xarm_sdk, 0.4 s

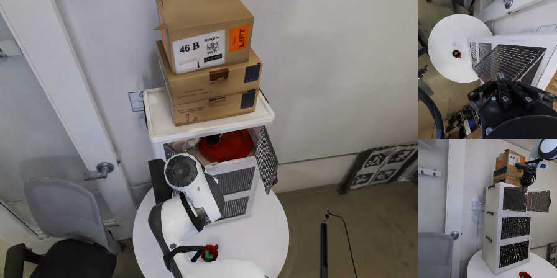R 539 -18 750, 51 -21 -84, 84 -12 54, 1. Camera 29 126 1492, 63 -26 -73, -39 -92 0
arm.set_servo_cartesian([538.6, -17.9, 750.3, 147.3, 6.4, 77.8])
arm.set_gripper_position(5)

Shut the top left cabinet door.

arm.set_servo_cartesian([571.5, -67.0, 755.3, 141.7, 6.3, 80.5])
arm.set_gripper_position(1)
